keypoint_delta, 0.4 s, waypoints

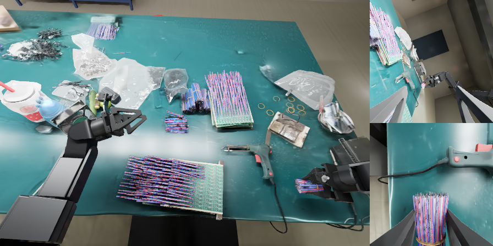R 417 560 88, -37 93 2, 3 -1 100, 40. L -124 425 266, 94 -11 31, 0 -94 -35, 67. Base. Camera 651, 2 87 50, 100 -3 0

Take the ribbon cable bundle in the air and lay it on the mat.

R504538489508501526503502465 L499501499501496499501504502 B500500500
